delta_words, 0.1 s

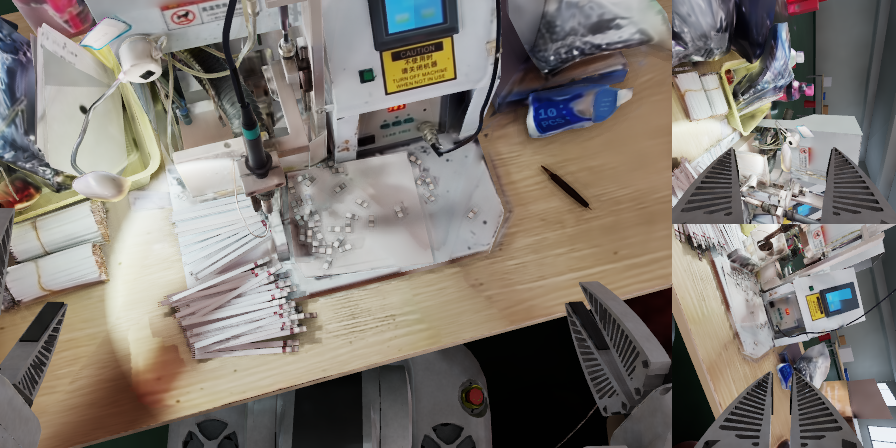R 242 654 150, -20 40 90, 19 -88 43, 24. L -257 556 157, 2 34 94, -1 -94 34, 119. Camera 798, 0 94 33, 100 0 0

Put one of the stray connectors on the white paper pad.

R left 2 down 3 away 14 tipaway 1 ccw 5 tipright 9 close 1
